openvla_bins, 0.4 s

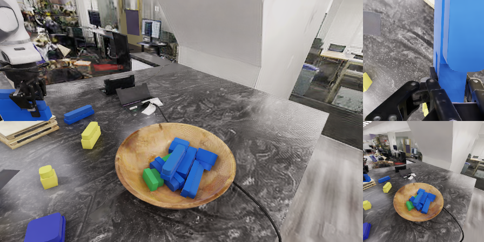R -465 -33 582, -9 83 54, -13 -55 83, 32. Camera 460, 10 -85 -52

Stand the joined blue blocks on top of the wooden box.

100 116 146 131 98 109 1
